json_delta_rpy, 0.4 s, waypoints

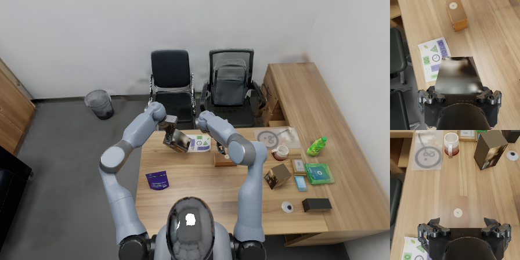R 571 -196 204, -1 -39 -92, -100 -2 2, 103. L 645 103 196, 4 -27 -96, -95 29 -12, 93. Camera -89 -14 1349, 57 0 -82, -1 -100 -1

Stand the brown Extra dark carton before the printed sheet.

{"right": {"position": {"x": 0.1, "y": 0.0, "z": 0.1}, "grip": 1.00}, "left": {"position": {"x": -33.6, "y": -83.5, "z": -29.5}, "rotation": {"roll": -25.9, "pitch": 8.6, "yaw": 6.3}, "grip": 0.51}}
